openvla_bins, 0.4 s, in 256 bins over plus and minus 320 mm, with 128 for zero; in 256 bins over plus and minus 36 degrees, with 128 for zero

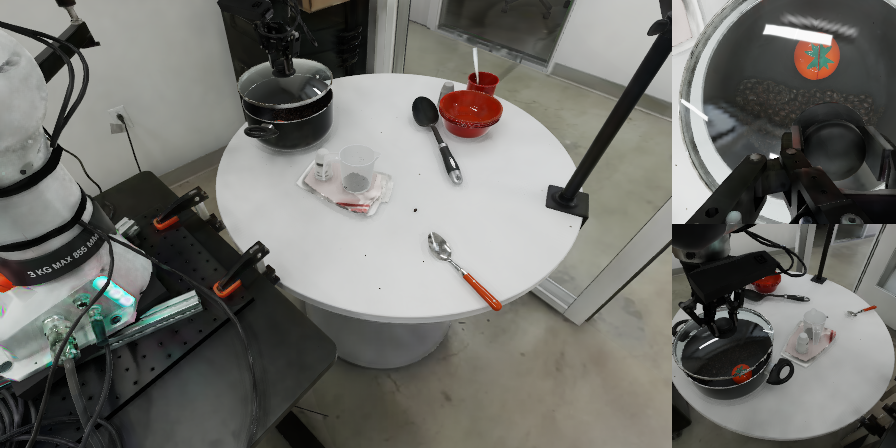R -135 -392 895, 4 66 75, -79 -44 43, 46. Camera 604, -4 -65 -76

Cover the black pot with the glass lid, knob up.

128 133 134 128 128 128 16
